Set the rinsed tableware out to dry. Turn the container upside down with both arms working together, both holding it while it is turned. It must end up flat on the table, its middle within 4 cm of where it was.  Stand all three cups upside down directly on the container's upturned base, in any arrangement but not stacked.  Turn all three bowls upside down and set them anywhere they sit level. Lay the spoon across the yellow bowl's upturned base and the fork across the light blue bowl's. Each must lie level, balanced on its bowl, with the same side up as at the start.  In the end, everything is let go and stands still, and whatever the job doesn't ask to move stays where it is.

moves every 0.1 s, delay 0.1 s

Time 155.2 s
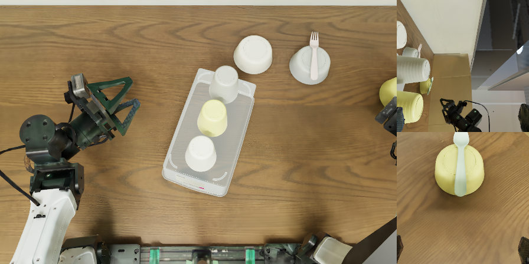C571 R627685321544571556580498440092 L470652325573501568499400502093

R497485499505499497500
R498486501504499497500
R498486502504499498500
R499485502504499498500
R499485502504499498500
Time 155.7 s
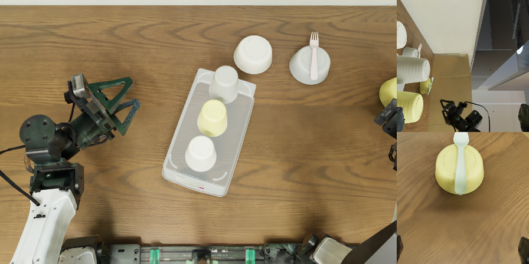C571 R627685320544570556580498440092 L470652325573501568499400502093

R499487502503499498500
R499492502
R500495502
R500497502
R500497501
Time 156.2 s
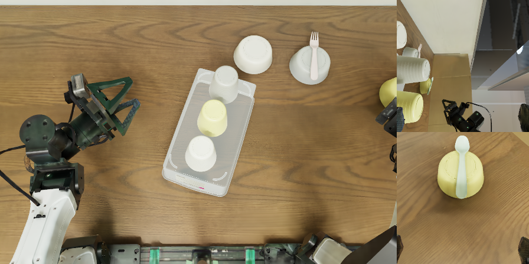C571 R626682320545568558580498441092 L470652325573501568499400502093

R501497501
R501497501
R501497501
R501497501
R501497501
R501497501
R501497501
R501497501
R500498501
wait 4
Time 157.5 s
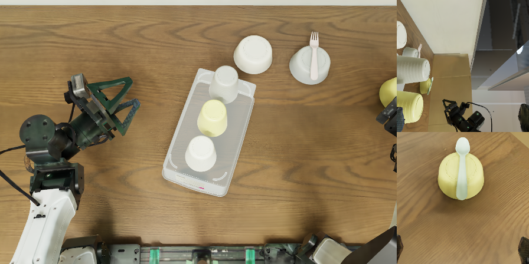C571 R627682320545567559581498441092 L470652325573501568499400502093

hold
hold
hold
hold
hold
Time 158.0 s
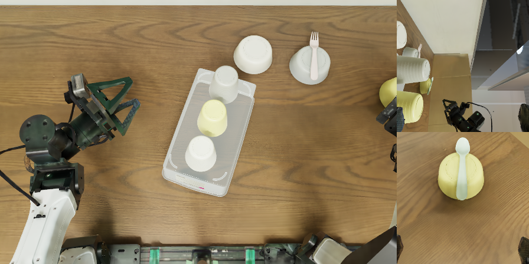C571 R627681320545567559581498441092 L470652325573501568499400502093

done
